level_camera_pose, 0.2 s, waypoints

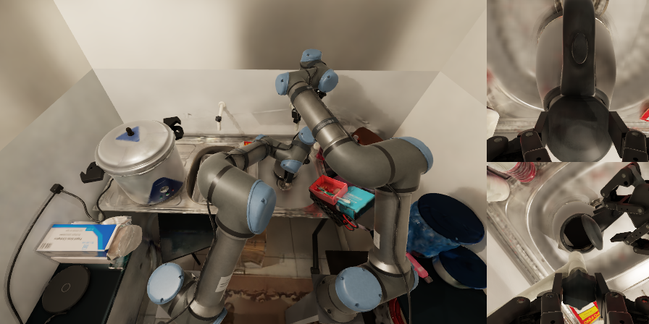R 265 646 840, 1 100 0, -57 0 -82, 32. L 260 810 764, 2 87 50, -100 1 4, 58. Camera 951, -1 76 65, 100 1 0
R566661460501600500443500418032 L565703441502587550400501504058

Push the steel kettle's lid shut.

R566661460500600500443500418058 L565703444502587550400501504058
